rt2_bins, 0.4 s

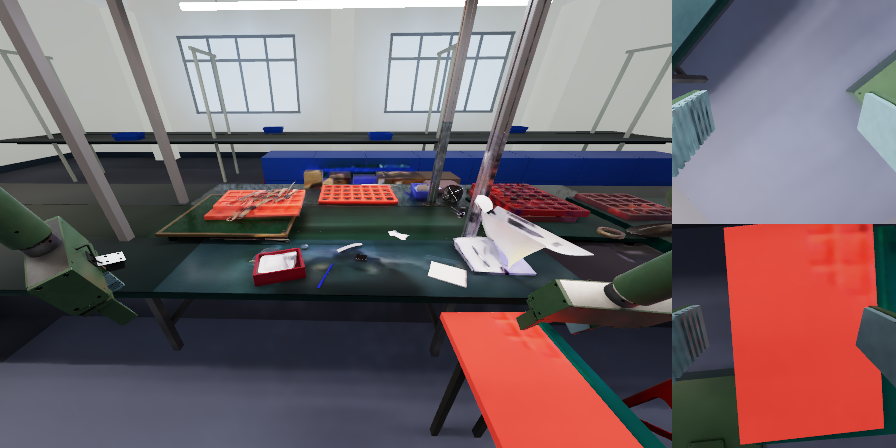R 437 -419 159, 39 -4 -92, -10 -100 0, 86. L 435 403 227, 27 -2 -96, -66 -73 -17, 86. Base. Camera 133 -3 551, 88 1 -48, 1 -100 0

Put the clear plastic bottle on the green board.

0 128 128 128 128 128 128 0 128 128 128 128 128 128 2 144 126 128
